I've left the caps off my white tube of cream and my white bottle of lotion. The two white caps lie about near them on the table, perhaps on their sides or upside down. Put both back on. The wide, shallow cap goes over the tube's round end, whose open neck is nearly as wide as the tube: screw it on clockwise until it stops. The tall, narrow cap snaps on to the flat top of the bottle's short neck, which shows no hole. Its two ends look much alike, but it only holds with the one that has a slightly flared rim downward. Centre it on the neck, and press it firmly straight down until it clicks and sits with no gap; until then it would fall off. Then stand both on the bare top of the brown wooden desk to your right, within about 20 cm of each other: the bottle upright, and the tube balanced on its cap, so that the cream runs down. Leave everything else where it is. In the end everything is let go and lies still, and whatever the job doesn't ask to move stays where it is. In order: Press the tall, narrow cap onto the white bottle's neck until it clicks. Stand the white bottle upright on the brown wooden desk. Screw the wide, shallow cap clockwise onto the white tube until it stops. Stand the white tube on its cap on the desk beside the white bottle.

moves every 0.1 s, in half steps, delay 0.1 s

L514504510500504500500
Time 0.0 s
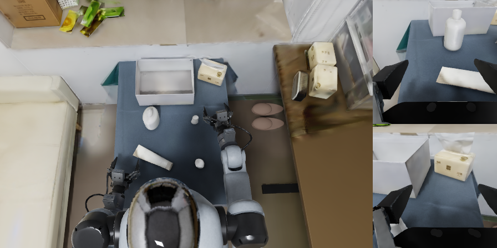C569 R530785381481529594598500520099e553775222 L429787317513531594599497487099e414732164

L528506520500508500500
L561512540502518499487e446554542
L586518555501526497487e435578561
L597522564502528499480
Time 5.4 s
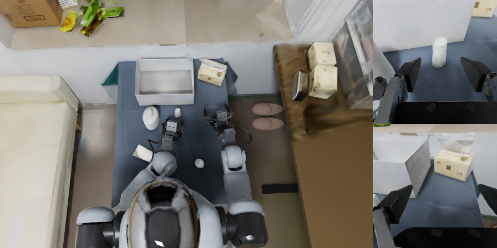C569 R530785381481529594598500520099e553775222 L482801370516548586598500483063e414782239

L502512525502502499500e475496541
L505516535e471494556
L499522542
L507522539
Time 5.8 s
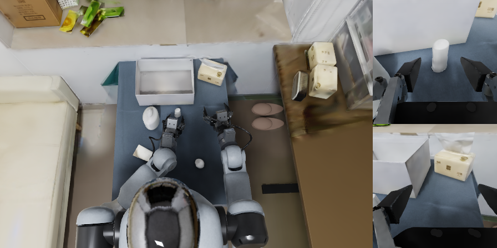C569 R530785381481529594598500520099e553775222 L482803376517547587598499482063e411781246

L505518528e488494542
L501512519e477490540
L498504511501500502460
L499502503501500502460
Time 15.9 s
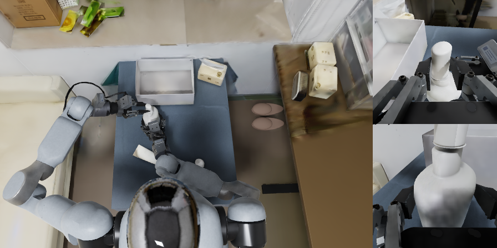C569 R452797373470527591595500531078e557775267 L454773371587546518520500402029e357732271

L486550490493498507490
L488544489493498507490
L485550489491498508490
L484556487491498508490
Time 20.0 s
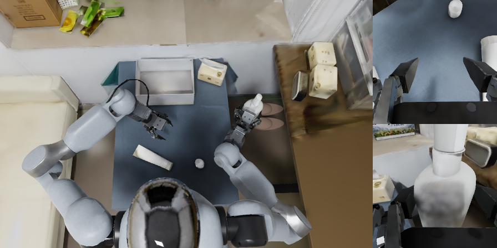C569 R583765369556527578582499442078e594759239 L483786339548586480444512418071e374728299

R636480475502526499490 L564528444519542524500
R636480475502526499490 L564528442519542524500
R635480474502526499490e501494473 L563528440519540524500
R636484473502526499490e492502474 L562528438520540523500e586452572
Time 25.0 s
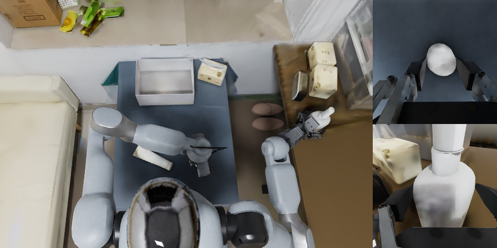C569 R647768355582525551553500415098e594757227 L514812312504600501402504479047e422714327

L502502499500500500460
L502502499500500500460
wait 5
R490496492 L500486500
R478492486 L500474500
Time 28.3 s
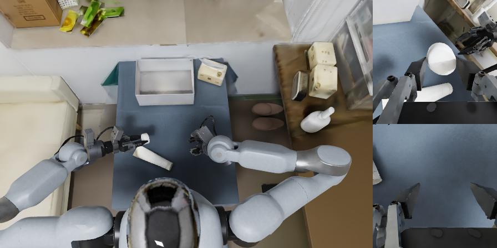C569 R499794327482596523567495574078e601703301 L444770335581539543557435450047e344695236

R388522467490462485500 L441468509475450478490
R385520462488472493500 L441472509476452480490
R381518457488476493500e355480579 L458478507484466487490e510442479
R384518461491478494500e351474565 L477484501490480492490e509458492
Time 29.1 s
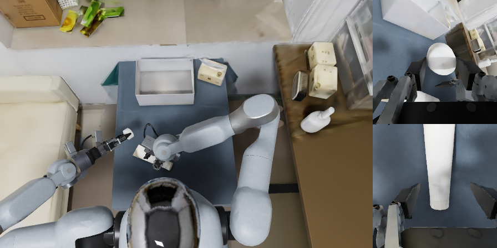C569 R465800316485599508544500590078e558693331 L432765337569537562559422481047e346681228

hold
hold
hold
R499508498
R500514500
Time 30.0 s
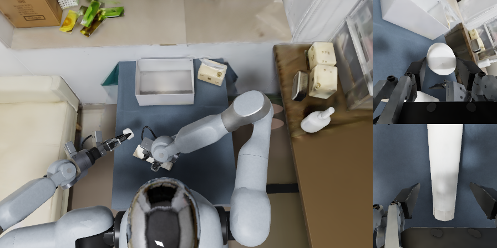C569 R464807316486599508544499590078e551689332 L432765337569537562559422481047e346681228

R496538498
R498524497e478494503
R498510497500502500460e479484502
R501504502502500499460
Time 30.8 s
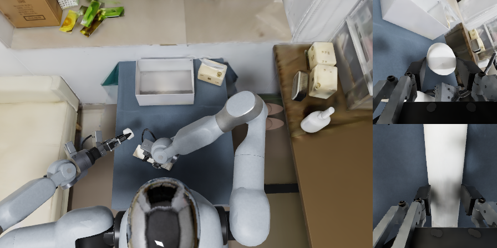C569 R464812316486599508544499590040e548690333 L432765337569537562559422481047e346681228

R499500498500500500461
R502500499498500501461
hold
hold
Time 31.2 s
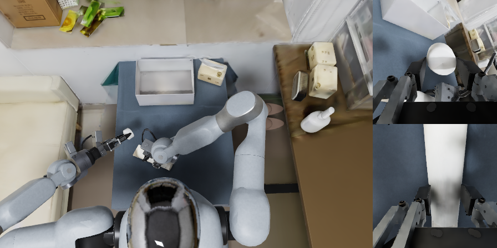C569 R464812316485599508544499590040e548690333 L432765337569537562559422481047e346681228

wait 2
R499486498
R499474498
R497454514498518508490
R500444529497536517490e555468489
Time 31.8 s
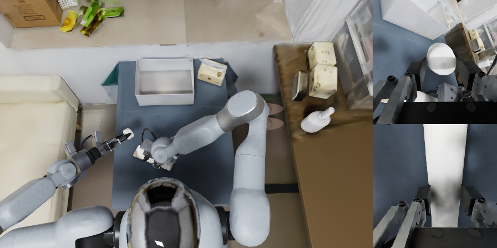C569 R464807317483598507552503585040e554688332 L432765337569537562559422481047e346681228

R502454542494550523490e575486483
R504468541491556526490
R508476540488560525490
R509476538488560525490
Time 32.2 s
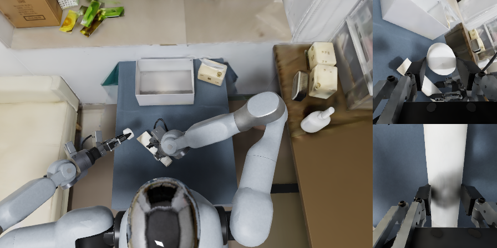C569 R466801324471595509578517561040e566688328 L432765337569537562559422481047e346681228

R509474542490560524490
R513472540488558525490
R514470541488558525490e581550455
R515470543488560525490e575560451
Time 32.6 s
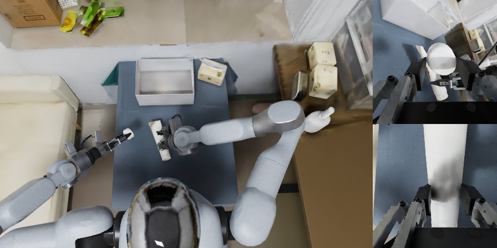C569 R469796333461591517591535521040e582694321 L432765337569537562559422481047e346681228

R515468540486560526490 L510502500
R518464541486560526490 L517504500
R520464544488560528490e557554444 L542508498
R520464544488558528490e552566441 L557514498503502501490
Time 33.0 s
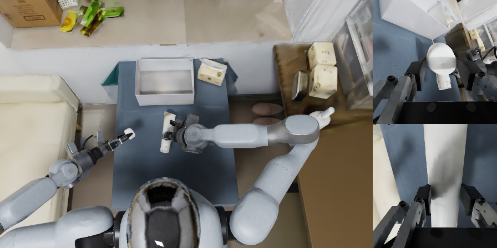C569 R473790341455585527583551477040e594704311 L435766338569538562560422481047e345684229

R527464542485558527490 L572514495
R526460545486558529490 L570516493
R529460546488556528490e530564441 L572514492
R528462541486554526490e519596432 L572514492
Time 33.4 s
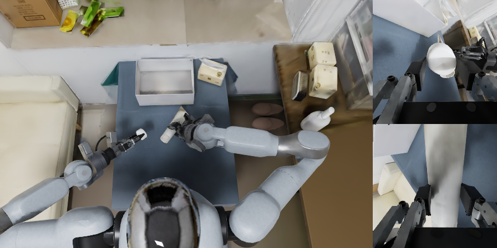C569 R481784350453579538550560437040e602716299 L451769337569537562560422479047e344696236

R520470530490540521490 L571512490
R513476523495526513490 L573512489
R506486513497512507490e496536481 L570512489
R497490507e494534485 L567510488498498497490
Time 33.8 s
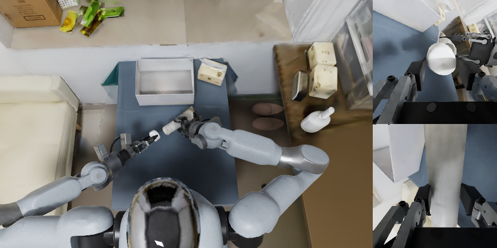C569 R483781354453578542534560428040e604726292 L465772336569537562560422480047e345707243

R495494503 L548508492
R498494504 L533504492
R499496506 L515504497
R499496506e494518492 L507502495e502512496
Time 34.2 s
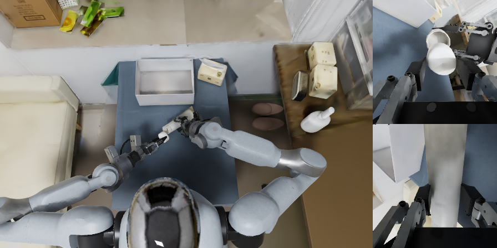C569 R483780354453577542534560428040e603730291 L470772335569536563559421481047e346714246

R501496504e496518491 Le502508492
hold
hold
hold
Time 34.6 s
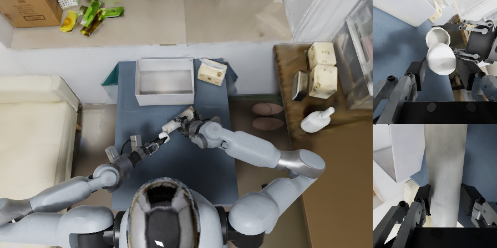C569 R483780354452577542534560428040e603731290 L470773335569536563559421481047e346715246

hold
hold
hold
hold
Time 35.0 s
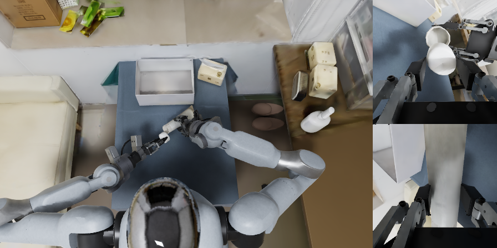C569 R483780354453577543534560428040e603731290 L470773335569536563559421481047e346715246

hold
L495496506
L491494511
L485490527
L482490537498500501490
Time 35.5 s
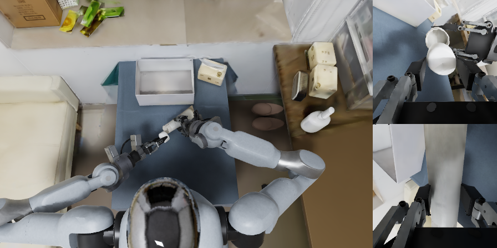C569 R483780354453577542534560428040e603731290 L470772337570537562558421481047e346715246

L490494531
L499500520
L503504508
L497502507
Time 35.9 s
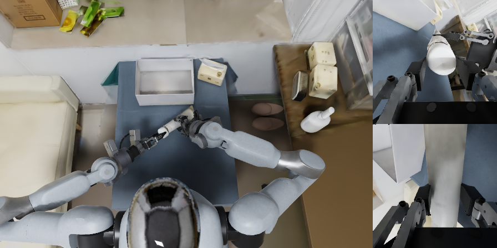C569 R483780354453577542534560428040e603731290 L469771340570537562559421481047e346716247

L498502504
L498500504
L498500504
L497500502
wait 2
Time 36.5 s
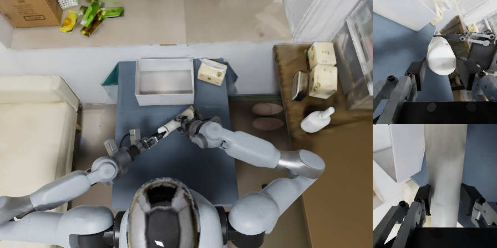C569 R483780354453577542534560428040e603731290 L469771341569537562559421481047e346716247

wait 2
L502502506
L507506510
L508506509
L508506509
L508506509
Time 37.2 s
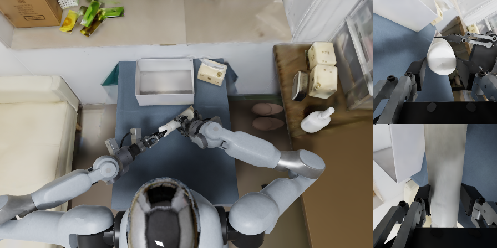C569 R483780354453577542534560428040e603731290 L470772343569537562559421481047e347719249

L508506509
L508506509
L508508509
L508506509
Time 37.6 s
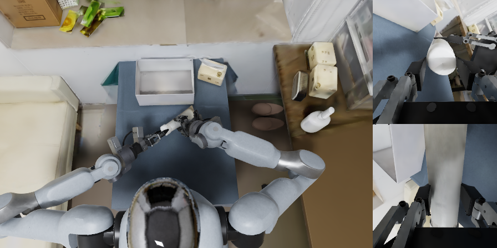C569 R483780354453577543534560428040e603731290 L472773345569537562559421481047e348721251

L508506509
R496500498 L500500500
R494498495 L500500500
R494498495
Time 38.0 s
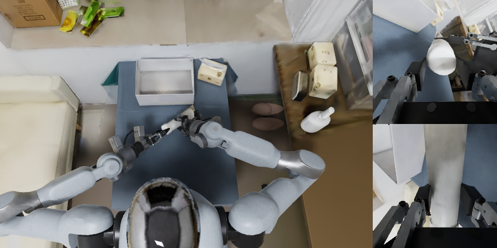C569 R483780355453577543533560428040e603731290 L472773345569537562559421481047e348722252

R498498497
R495498496
R495498496
R495498496 L501500502532518529490
R495498496 L501502502565536560490
R495498496 L500502500575542567490
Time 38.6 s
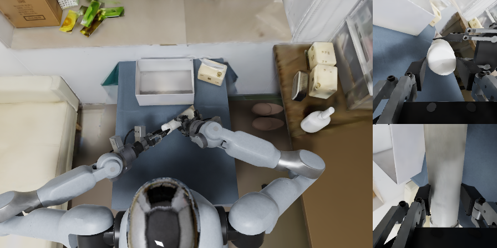C569 R484780355453577543533560428040e602731290 L472773346569537562571452449047e348721252

R495498496 L499500498574540566490
R496500498 L498500501572540567490
L498500501573540569490
R504502502 L501502504575540567490e501504502
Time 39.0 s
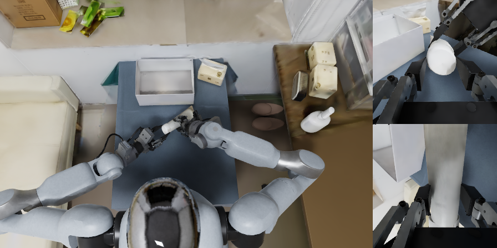C569 R482780354452577542534561428040e602731290 L473772346569538561561516422047e348720254

R504502502 L503502505572540567490e504508502
R504502502 L502502506571540565490
L502502506573542569490
L499502506573540569490
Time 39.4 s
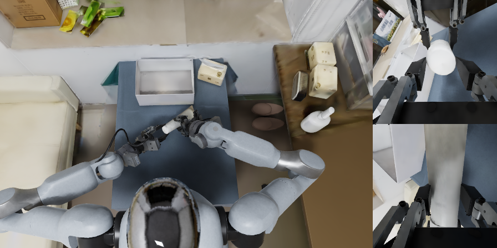C569 R483780354453577543534560428040e602731290 L475771345569539561504582443047e348720255

L500504507574540566490
L500500500500500500490
L500500500500500500490
L500498500517508515490
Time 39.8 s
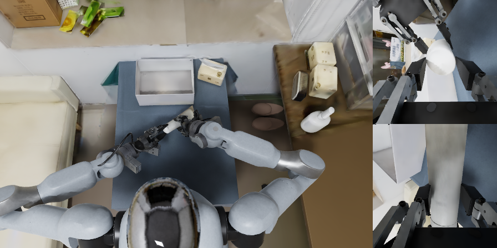C569 R483780354453577543534560428040e603731290 L476771345569539561484591461047e348719256

L500500500507504507490
L501498502510504508490
L501498502517510515490
L500498500518510516490
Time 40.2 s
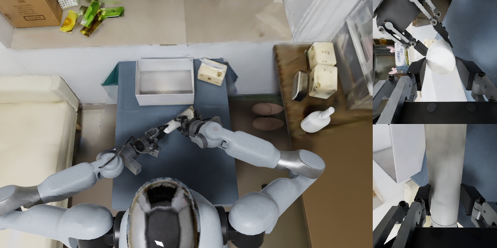C569 R483780354453577543534560428040e603731290 L476771345569539561476592468047e348719257

L501498502521510517490
L501498502511506509490
L501496502
L501496502
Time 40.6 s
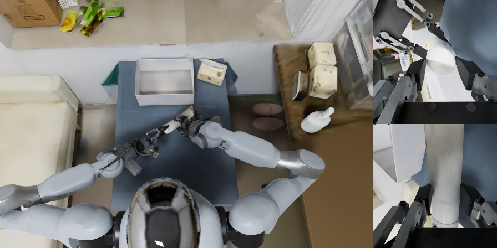C569 R483780354453577543534560428039e602731290 L476772344568539561468592477047e348718257

L501496502
L501496502
L501496502
L501496502
L501496502
L501496502
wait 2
L501498502502500499519
L501498502502500499519
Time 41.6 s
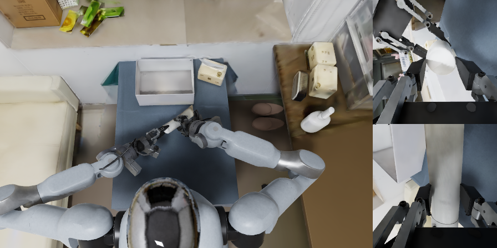C569 R483780354453577543533561428039e602731290 L476772345568539562468592477048e348718257

L500498500500500500516
L498506497498500501505
L501504497
L501504497
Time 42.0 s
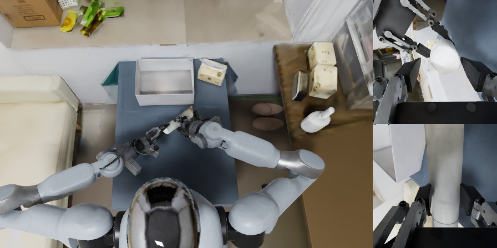C569 R483780354453577542534560428039e603732290 L476771345569538562469592478064e347717256

L498504497
R506502505 L490498490
R510504510 L482494481
R534508518504502495490e508518473 L466482465
R556512525509504492490e513518459 L453474452
R593508519516510482490 L462476458
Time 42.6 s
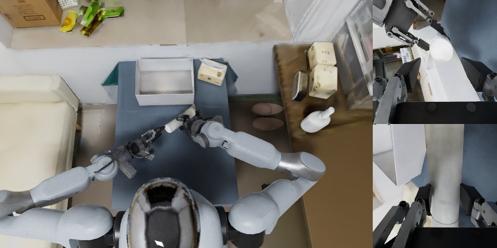C569 R489782357456577545535562429039e605732286 L468768339568538562468592478064e345711250

R617502512526514470490 L479484469
R621496500525514466490e538470450 L492492484
R617498490522514465490e531478450 L498498494
R619492494521516467490
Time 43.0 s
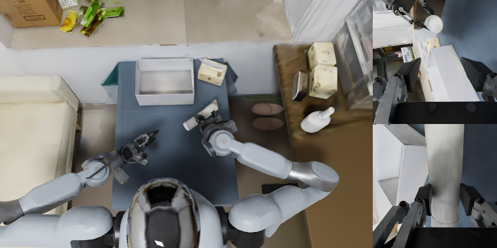C569 R518781360484574566544565438039e613726276 L465766336568538562468592478064e344704243

R620492491520518465490
R622490487518520463490
R618486485517520464490e517490457
R620484484515520465490e510510447
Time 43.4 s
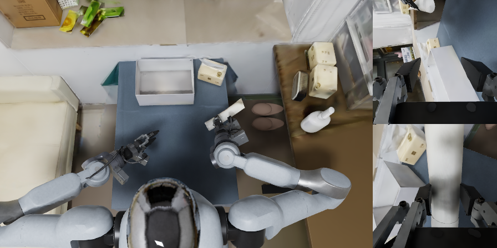C569 R540778359510565575551562440039e617722269 L466766335569538562468592478064e344704243

R622486480514522467490
R622482477512524465490
R620482474511524463490
R618480470510524462490
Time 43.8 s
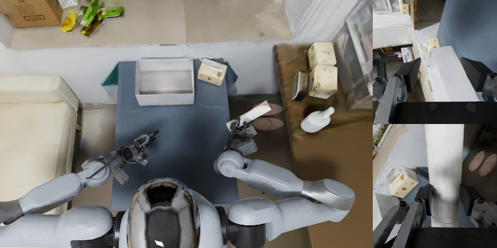C569 R565774355538550578557554438039e616727256 L466766335569538562468592478064e344704243

R620482467507526461490
R638480454506532459490e425636326
R658482443507538457490e429592350
R643488444503536459490
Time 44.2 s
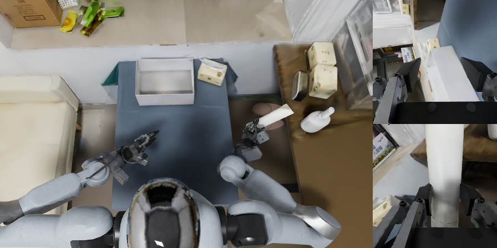C569 R589768348563531571559541430039e608743235 L466766335569538562468592478064e344704243

R623484450501532458490
R620486445498532458490e445540433
R619490441495534457490e444536439
R617496434492534457490
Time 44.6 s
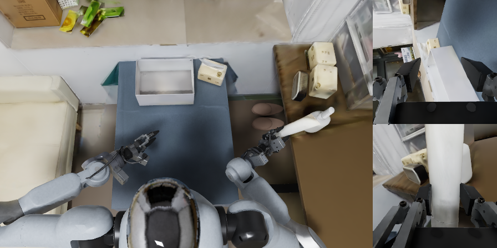C569 R613764338583507555552524418039e598750220 L466766335569538562468592478064e344704243

R616498433491534455490
R609508433488534457490e446534471
R604516432486536459490e441540477
R578516447488528472490
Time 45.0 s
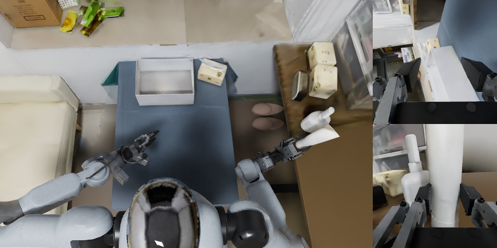C569 R636764324592481533534502406039e589756214 L466766335569538562468592478064e344704243

R554512466493518483490
R524500486498508489490e472518495
R511500495e472518495
R503500498
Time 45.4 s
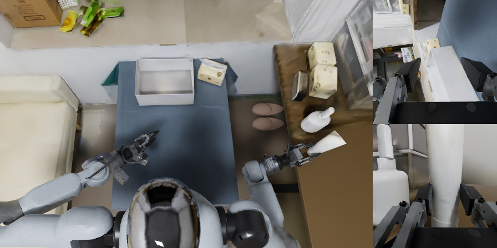C569 R640765321593476528529498404039e585759213 L466766335569538562468592478064e344704243

R503496501
hold
hold
R500504500
R500512500
